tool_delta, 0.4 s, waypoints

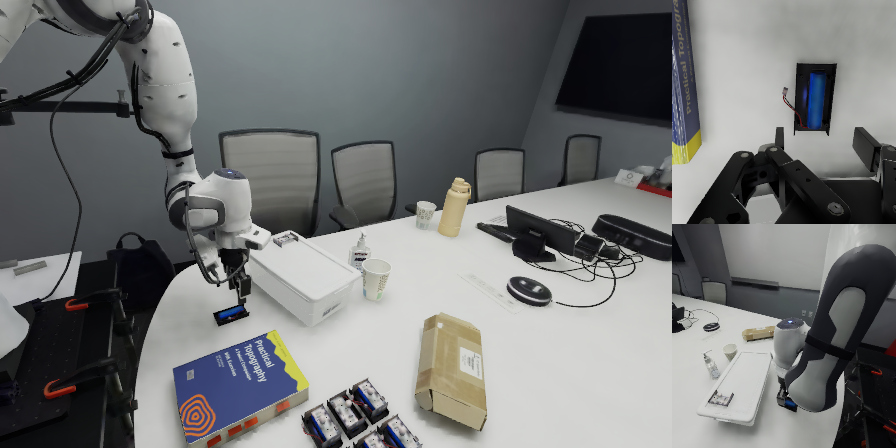R -221 588 709, -1 100 1, -58 -1 81, 66. Camera 664, 4 45 89, 100 -8 0

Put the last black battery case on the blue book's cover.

R493504560502500503499
